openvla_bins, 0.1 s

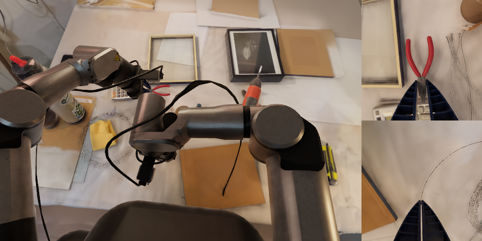R -75 130 720, -1 46 89, -96 -26 12, 1. L -133 -124 829, 37 18 91, 3 98 -21, 16. Camera 752, 0 -40 -92

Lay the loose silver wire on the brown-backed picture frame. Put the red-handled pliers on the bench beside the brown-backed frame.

128 128 129 129 128 127 0 128 128 129 128 128 128 0
